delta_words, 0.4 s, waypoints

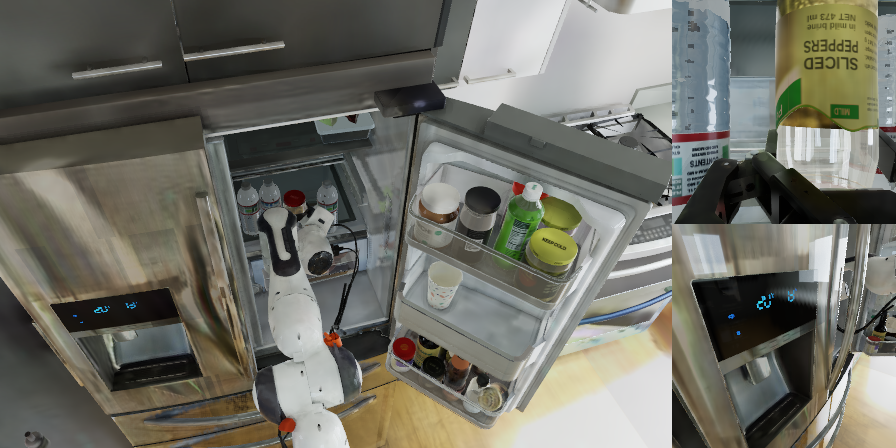R -126 1125 1124, -26 33 91, -96 0 -27, 72. Camera 1235, 0 73 69, 100 0 0

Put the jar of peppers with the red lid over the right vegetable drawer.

R right 6 down 4 away 1 cw 1 close 40
